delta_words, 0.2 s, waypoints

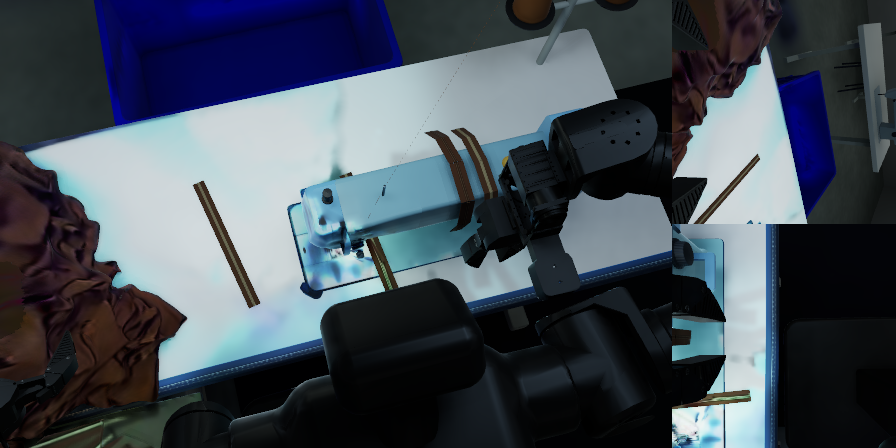R 233 1020 278, 0 100 -5, -97 -1 -25, 33. L -434 992 167, 9 57 82, 99 0 -11, 108. Camera 1252, 0 95 31, 100 0 0

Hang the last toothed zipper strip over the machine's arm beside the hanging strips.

R left 2 up 18 near 1 tipnear 1 cw 1 tipright 1 open 1
